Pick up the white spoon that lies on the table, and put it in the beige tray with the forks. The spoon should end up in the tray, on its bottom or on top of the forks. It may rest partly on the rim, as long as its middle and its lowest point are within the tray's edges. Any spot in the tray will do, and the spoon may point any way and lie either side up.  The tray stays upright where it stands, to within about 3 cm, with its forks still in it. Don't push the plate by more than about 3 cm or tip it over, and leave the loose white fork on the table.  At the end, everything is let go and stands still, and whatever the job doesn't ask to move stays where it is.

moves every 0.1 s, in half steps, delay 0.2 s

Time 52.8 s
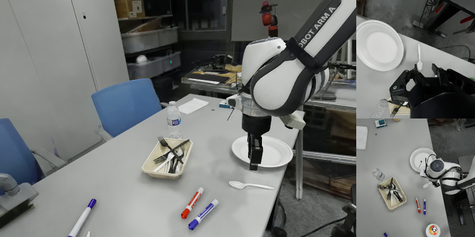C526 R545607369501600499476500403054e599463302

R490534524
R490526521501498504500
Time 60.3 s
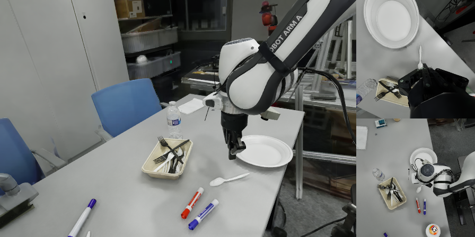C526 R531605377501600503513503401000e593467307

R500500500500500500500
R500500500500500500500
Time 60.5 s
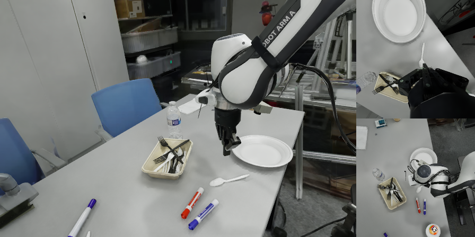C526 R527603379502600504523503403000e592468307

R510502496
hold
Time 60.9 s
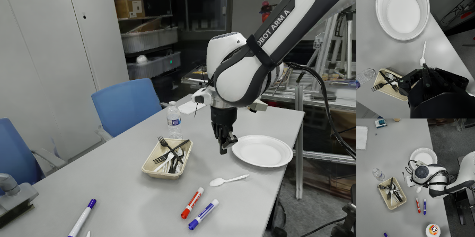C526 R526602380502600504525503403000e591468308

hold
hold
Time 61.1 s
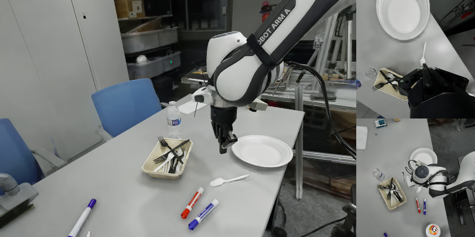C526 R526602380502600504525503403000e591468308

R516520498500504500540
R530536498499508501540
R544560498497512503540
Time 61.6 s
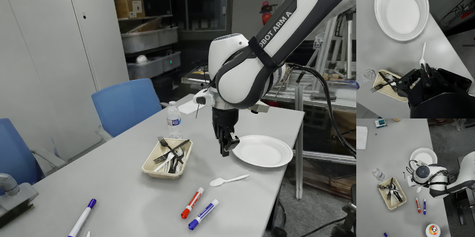C526 R527604379502600503524503403017e592468308

R531576505496514501519
R521576507497514503510
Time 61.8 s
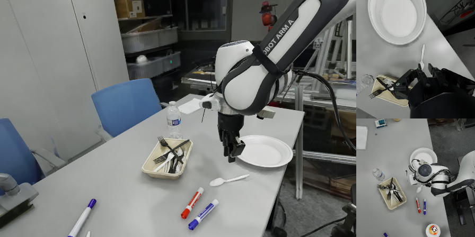C526 R532609378501600503520502402035e592469309

R514570506497512503500
R509568506499510501500
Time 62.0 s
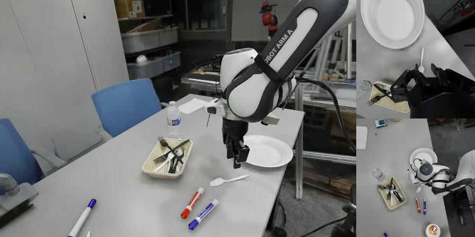C526 R534612378501600502518502402049e591470310

R504562507499506501500
R499554507
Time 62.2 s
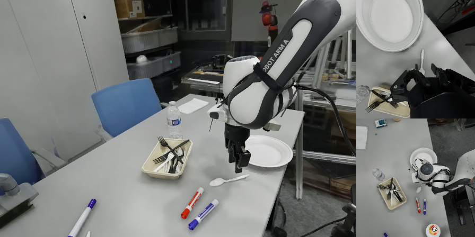C526 R536618378501600501514501401050e589472313

R497548509
R496542507499504501500
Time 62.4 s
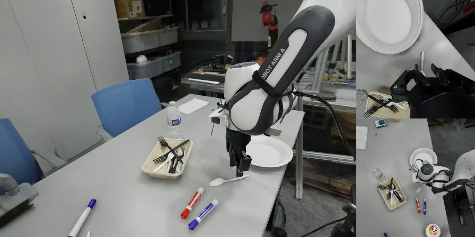C526 R537622378501600501513501401050e588474315

R494536509
R493530510
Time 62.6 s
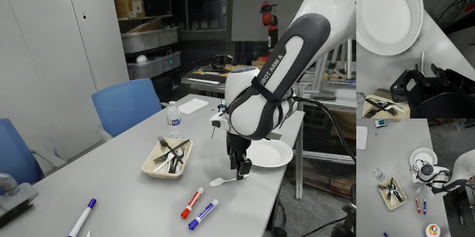C526 R537625378501600501513501401050e587475316

R492528511
R492530511
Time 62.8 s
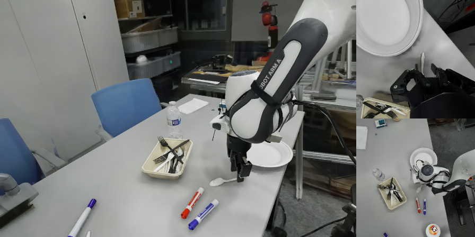C526 R537626377501600501513501401050e586476317

R490532513
R490528513
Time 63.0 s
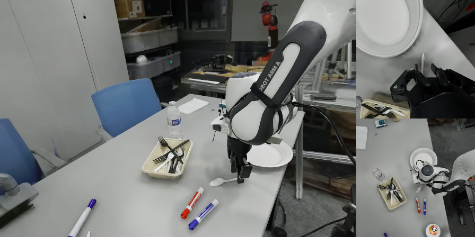C526 R537627377501600501512501401050e586476317

R490522513
R490516513
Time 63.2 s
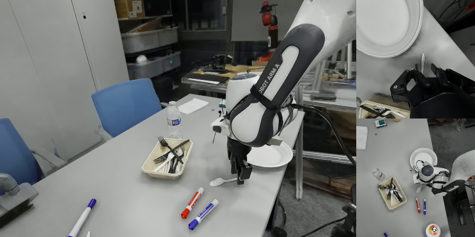C526 R538629377501600501512501401050e585477318

R490512513
R490512513
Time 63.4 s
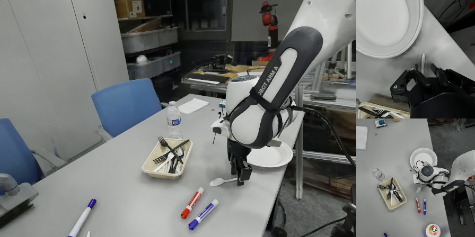C526 R538630377501600501512500401050e585478318

R490512513
R492512511
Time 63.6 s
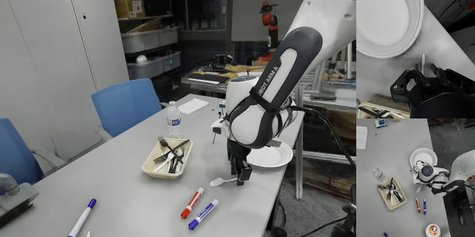C526 R537630377501600501512501401050e585478318

R494510509
R497506503
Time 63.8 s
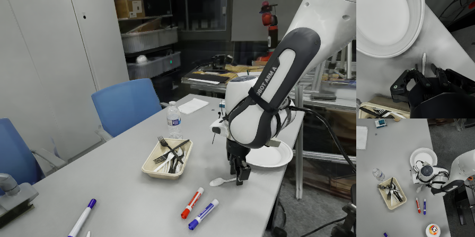C526 R537630378500600501512501401050e585478319

hold
hold
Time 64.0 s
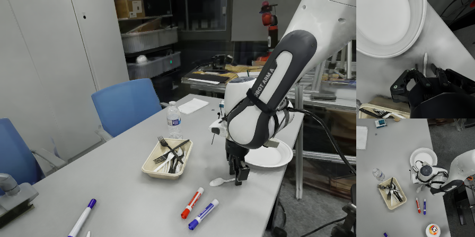C526 R536631379500600500511500401050e584479319

hold
R501496499
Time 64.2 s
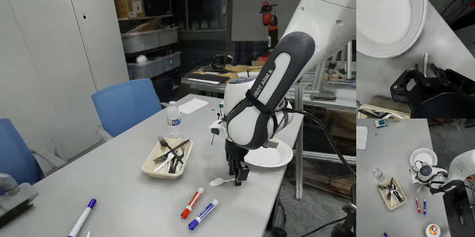C526 R536632379500600500511500401050e584480320

R501496499
R501496499
R501496499
R501496499
R501496499
R501496499
R501496499500500500460
R501496499500500500460
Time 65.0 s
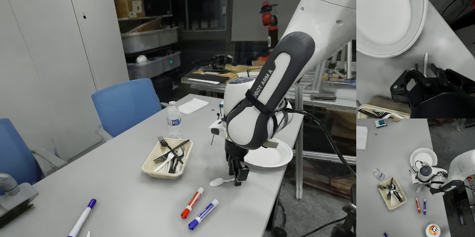C526 R536632379500600500511500401050e584480320

R501496499500500500460
R503500497500500500463
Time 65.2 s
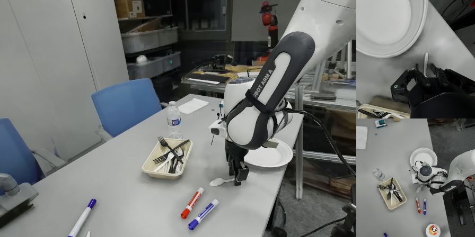C526 R536631379500600500511500401042e584480320

R503500497500500500473
R504502496500500500483
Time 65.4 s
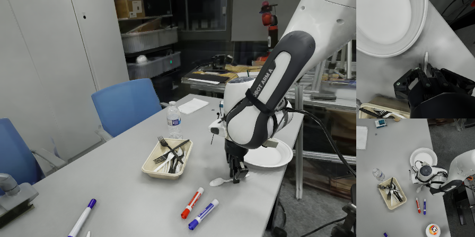C526 R536631379500600500511500401027e584479320

R506502497500500500492
R504502499500500500493
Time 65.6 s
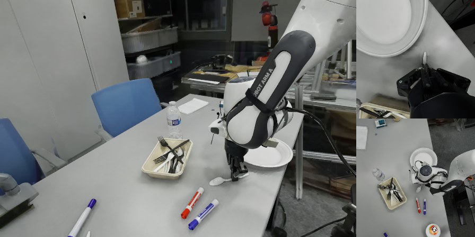C526 R536631379500600501511501401008e584479320

R503500497500500500493
R503500497
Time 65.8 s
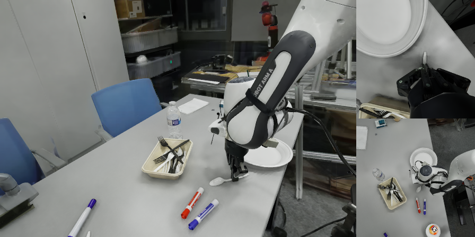C526 R536631379500600500512500401008e584479320

R503500497
R501500499
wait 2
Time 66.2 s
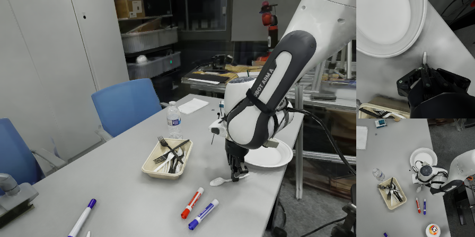C526 R536631379500600500512500401008e584479320

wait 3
R499478501
R497454503
R483412509
R472378512499496499493
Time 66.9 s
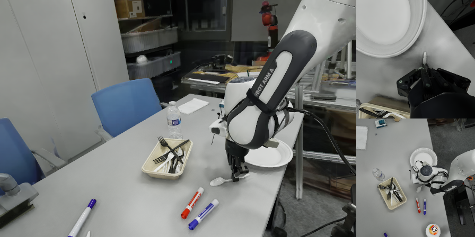C526 R536630379500600501511501401008e585479319

R451368522500480494493
R432372532504466490493
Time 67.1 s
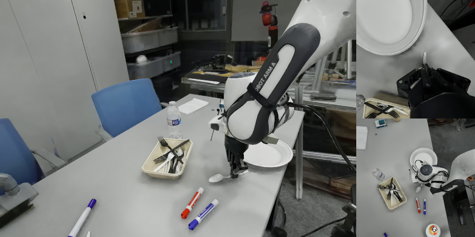C526 R535626380499600501512501401008e586476317

R420402536506458489493
R416432540504456487493
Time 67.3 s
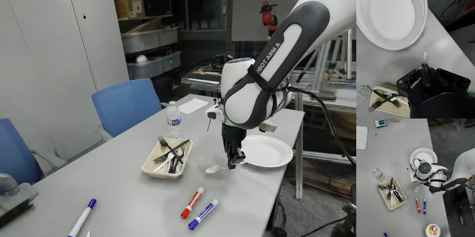C526 R532616381499600501516501401008e589473314

R424460540504462487493
R420478547504462487493
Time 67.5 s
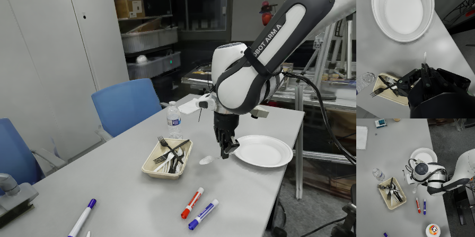C526 R528609383500600502524502403008e590471312

R416490555506462486493
R417498553504466487493
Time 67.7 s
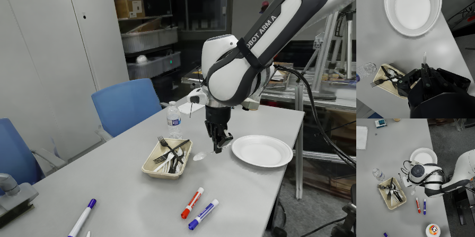C526 R521603385501600504536503407008e589472312

R411506556504464487493
R406510559506464486493
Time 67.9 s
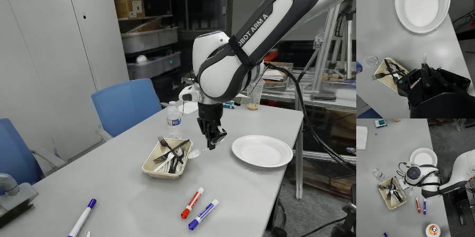C526 R516601387503600505545504411008e587474313

R411514556506466486493
R407522557506464486493
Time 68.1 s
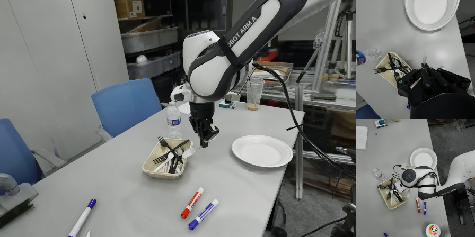C526 R510600390504600506552504415008e584477315

R404530557506462486493
R411534556506466489493
